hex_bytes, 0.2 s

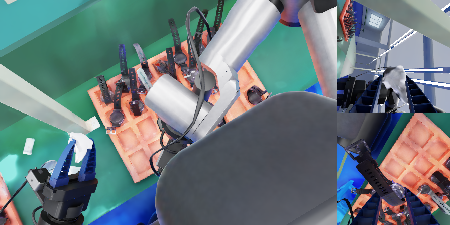R 36 743 115, 2 100 -1, -91 2 42, 43. L -173 572 63, 29 -31 90, -48 -87 -14, 43. Camera 897, 0 97 22, 100 0 0

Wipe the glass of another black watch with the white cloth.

7FF80E7E57F78067FEFFF800800800800800800FFF
